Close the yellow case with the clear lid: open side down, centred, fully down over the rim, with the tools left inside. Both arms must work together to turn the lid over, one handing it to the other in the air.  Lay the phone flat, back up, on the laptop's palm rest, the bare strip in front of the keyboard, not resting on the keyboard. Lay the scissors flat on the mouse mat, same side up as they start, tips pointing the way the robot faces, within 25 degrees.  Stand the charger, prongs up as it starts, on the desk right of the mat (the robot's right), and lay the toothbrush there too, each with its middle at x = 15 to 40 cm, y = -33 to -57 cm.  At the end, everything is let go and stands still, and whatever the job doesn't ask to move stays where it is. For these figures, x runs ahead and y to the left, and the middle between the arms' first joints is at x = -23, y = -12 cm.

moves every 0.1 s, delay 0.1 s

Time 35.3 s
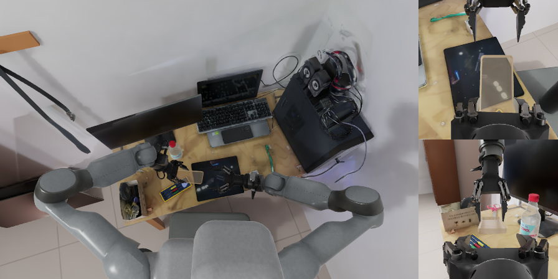C568 R497804323407534514515499599085e628719277 L473814328557582493485502401061e380700286

R491503501
R484506502
R479507502
R478507502
R480507501
R481507500
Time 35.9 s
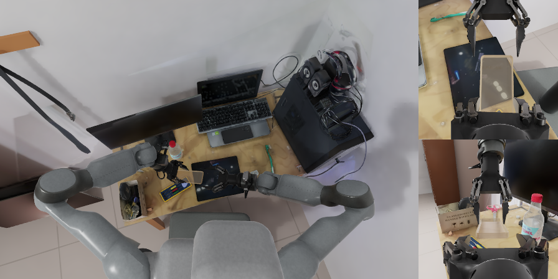C568 R489807325407534514515499599085e624722283 L473814328557582493485502401061e380700286

R489505500
R495501499
R500500501499500499460
R500500501499500499460
R499499501500500500460
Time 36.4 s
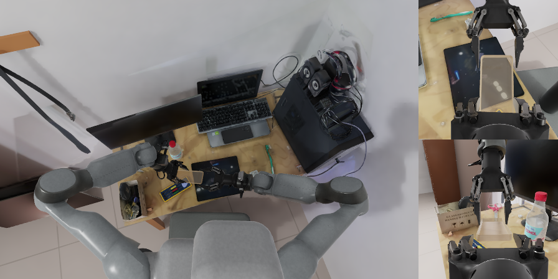C568 R485808325407535514515500599068e621723286 L473814328557582493485502401060e380700286

R499499500500500500460
R499499500500500500460
R499499500500500500460
L500500500500500500529
L500500499500500500529
